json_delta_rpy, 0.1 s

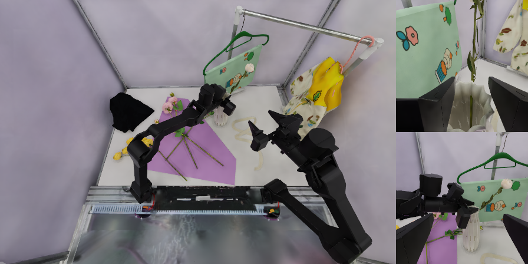R 204 -191 391, 86 49 -11, 50 -87 -1, 86. L 440 -104 262, 71 -66 -23, -69 -71 -10, 39. Camera -110 13 855, 49 3 -87, 1 -100 -3

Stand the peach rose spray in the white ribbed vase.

{"left": {"position": {"x": -2.3, "y": 2.3, "z": 1.8}, "grip": 0.44}}
